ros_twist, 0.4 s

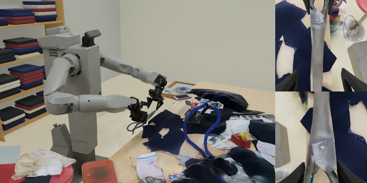R 580 -183 108, 10 56 -82, 98 -18 0, 47. L 604 -33 151, -11 -66 -74, -99 17 -1, 63. Base. Camera 1089 -1626 881, -33 88 -34, 94 35 0

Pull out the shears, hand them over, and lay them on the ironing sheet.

right_twist: {linear: {x: -0.001, y: 0.002, z: 0.002}, angular: {x: 0.00, y: 0.00, z: 0.00}}
right_gripper: {position: 0.020}
left_twist: {linear: {x: 0.003, y: -0.006, z: -0.017}, angular: {x: 0.01, y: 0.01, z: 0.01}}
left_gripper: {position: 0.058}
cmd_vel: {linear: {x: 0.000, y: 0.000}, angular: {z: 0.000}}
